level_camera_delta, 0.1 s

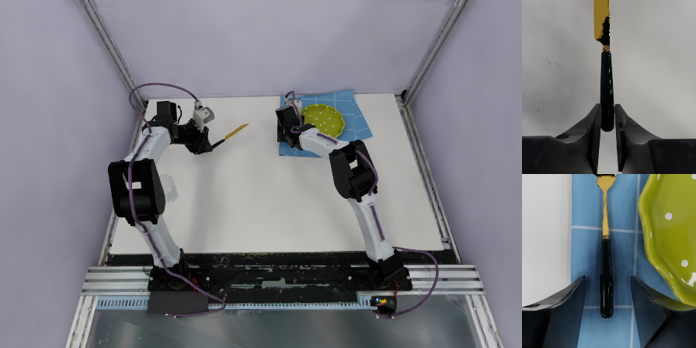R 88 932 718, 3 65 76, 100 -1 -3, 49. L -212 838 600, 66 64 40, 59 -12 -80, 14. Camera 955, -3 87 50, 100 3 0

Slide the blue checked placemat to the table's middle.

R499479502503500501501 L500500500500500500486
